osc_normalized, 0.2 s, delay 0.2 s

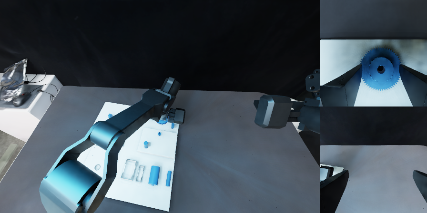R 347 -247 302, 79 2 -62, 0 -100 -3, 86. L 473 22 36, 40 -6 -92, -17 -98 -1, 49. Camera 147 39 557, 59 -1 -81, 1 -100 2

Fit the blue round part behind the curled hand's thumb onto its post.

[0.000, 0.000, 0.000, 0.000, 0.000, 0.000, -1.00, 0.000, 0.000, -0.002, -0.007, -0.005, 0.000, 0.82]
